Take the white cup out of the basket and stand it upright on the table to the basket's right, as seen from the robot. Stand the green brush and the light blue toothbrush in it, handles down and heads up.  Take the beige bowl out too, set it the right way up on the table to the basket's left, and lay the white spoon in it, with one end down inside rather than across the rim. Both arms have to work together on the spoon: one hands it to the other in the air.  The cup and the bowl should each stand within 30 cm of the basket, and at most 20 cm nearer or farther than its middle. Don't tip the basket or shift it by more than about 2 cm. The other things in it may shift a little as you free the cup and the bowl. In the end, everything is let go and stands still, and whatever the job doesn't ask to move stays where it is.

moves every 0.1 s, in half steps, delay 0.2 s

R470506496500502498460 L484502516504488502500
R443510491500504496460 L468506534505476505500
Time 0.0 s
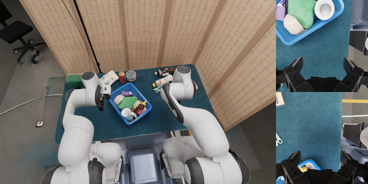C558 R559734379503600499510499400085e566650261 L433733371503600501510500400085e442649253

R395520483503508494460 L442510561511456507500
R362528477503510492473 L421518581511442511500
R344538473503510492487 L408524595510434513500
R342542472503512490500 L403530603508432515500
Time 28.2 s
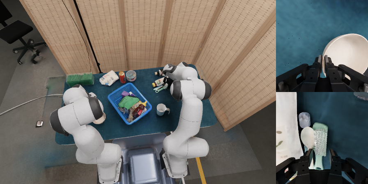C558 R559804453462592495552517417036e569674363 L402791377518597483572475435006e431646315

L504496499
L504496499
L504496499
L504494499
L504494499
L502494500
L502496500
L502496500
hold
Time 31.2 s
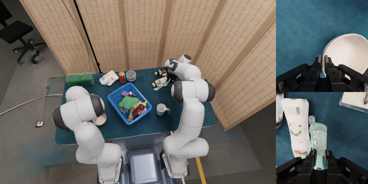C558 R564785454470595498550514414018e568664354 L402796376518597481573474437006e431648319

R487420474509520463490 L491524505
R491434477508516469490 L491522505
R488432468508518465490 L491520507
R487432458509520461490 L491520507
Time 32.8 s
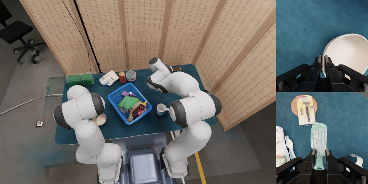C558 R557755423545589501515493401018e558644320 L402799377516597482573476436006e431649322

R475488422508514469490 L498504502
R476486418508514467490 L498504502
R481486429508512471490 L498504502
R477488427508512469490 L498504502
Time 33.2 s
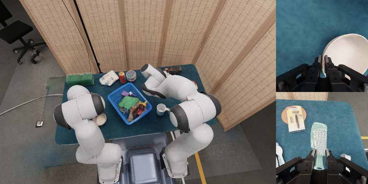C558 R555754411559580497505493400018e557644317 L402799377516597482573476436006e431649322

R479488429508512471490 L498504502
R480488431508512471490 L498504502
R483492456506508481490 L498504502
R486494464506506483490 L498504502
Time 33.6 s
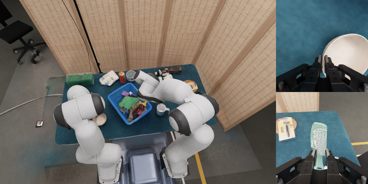C558 R553753400570571494497494400018e555643315 L402799377516597482573476436006e431649322

R488496470504506484490 L498504502
R487496472504506486490 L498504502
R485500476504504486490 L498504502
R482502480503502490490 L498504502
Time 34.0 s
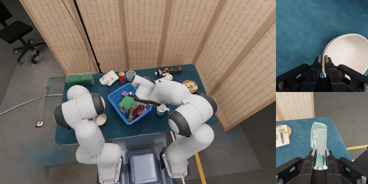C558 R552751392578562491491497400018e554643314 L402799377516597482573476436006e431649322

R482506482503502490490 L498504502
R482506484501502492490 L498504502
R484506484501504492490 L498504502
R482508484501504492490 L498504502
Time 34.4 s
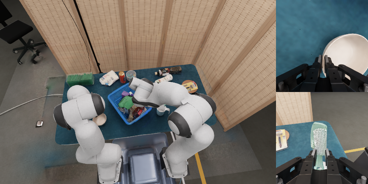C558 R551750389580559490489499401018e553643314 L402799377516597482573476436006e431649322

R481510488501504494490 L498504502
R481512494 L498504502
R482514498 L498504502
R482514500 L498504502
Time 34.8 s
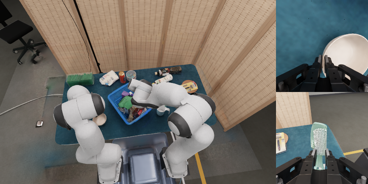C558 R551749386583555489487500401018e553643313 L402799377516597482573476436006e431649322

R482514500 L498504502
R482514500 L498504502
R484514500 L498504502
R486510502 L498504502
R487506504 L498504502
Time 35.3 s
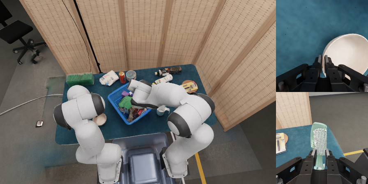C558 R551750385583555489487500401018e552644314 L402799377516597482573476436006e431649322

R493500505 L498504502
R498498504 L498504502
R500496500 L498504502
R502496498 L498504502
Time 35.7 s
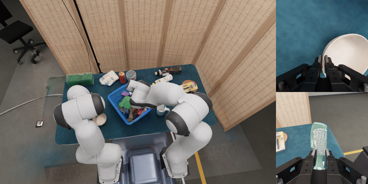C558 R549752386583555489487500401018e551644316 L402799377516597482573476436006e431649322

R504496499 L498504502
R504498499 L498504502
R504498499 L498504502
L498504502
L498504502
L498504502
L498504502
L498504502
R502516498 L498504502500500500529
R502534498 L498504502500500500529
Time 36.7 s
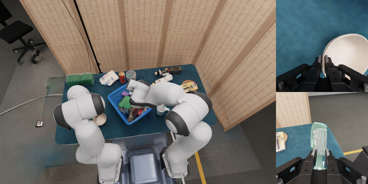C558 R549751386583554488486500401018e551644316 L402799377516597482573476436006e431649322

R500548500 L498504502500500500529
R496560500 L498500500500500500517
R494562501 L493464507
R494560503 L488430513
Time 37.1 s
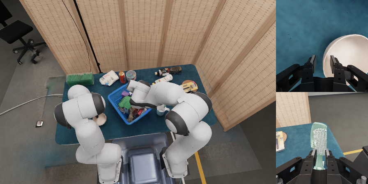C558 R549753385583555488486499401018e550644317 L402800377516597481573476436033e431649323

R493554505 L486402514502502498500
R495542505 L490408503
R495540505 L493398491505504495500
R493540505 L498392482507506489500
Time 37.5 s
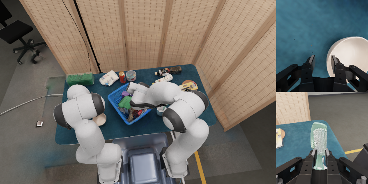C558 R549759385583554488486499401018e548646320 L401797380516597483572476435035e431649322

R493544507 L501386476510510487500
R493550507 L505378472514518482500
R493554507 L510374469519522476500
R493550505 L512392467517520478500
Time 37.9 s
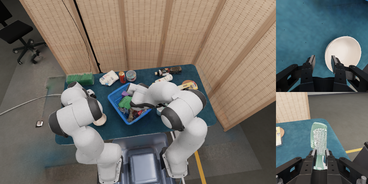C558 R548763385583554488486499401018e546647322 L400783382521597487569476432035e430645311

R493552507 L523398479521520474500
R491554507 L535402492524522471500
R493546509 L535426494519518476500
R493544509 L543430509519518474500
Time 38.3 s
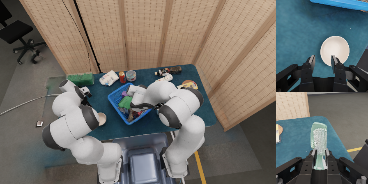C558 R548768385583554487486499401018e544648325 L400769382530595495559477423035e430642299

R493542511 L551434525520520472500
R492536513 L548444522515518476500
R494534513 L550446532517520474500
R494534513 L555448541518520472500
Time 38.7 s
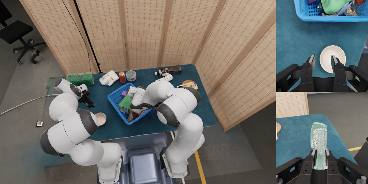C558 R547772384583554487485499401018e543650327 L404761385540592501550480416035e430642294

R494532513 L552456539515520474500
R496532516 L553458545515520476500
R496534516 L554460551517522474500
R496532516 L549464544515520476500
